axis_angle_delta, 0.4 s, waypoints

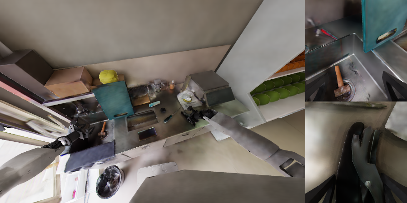R 497 -360 19, 38 28 -88, 58 -81 0, 71. L 501 512 123, 77 -40 -50, -44 -90 4, 89. Base. Head -8 52. Camera 167 52 778, 60 -9 -79, -15 -99 0

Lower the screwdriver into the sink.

right position: -2.4 0.7 7.7; rotation: 0.72 -0.69 0.01 12.4; gripper: 3.1
left position: -1.4 -6.9 2.6; rotation: -0.89 0.00 -0.46 14.0; gripper: 9.0
base: 0.0 0.0 0.0
